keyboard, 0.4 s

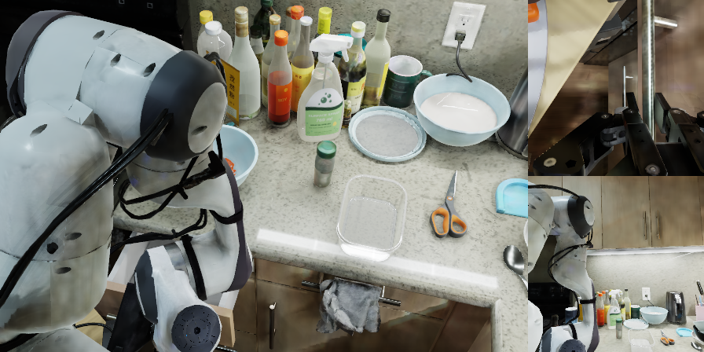R -200 984 490, -32 85 42, 21 -36 91, 22. Camera 899, 0 74 68, 100 0 0

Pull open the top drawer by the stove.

> r1 x1
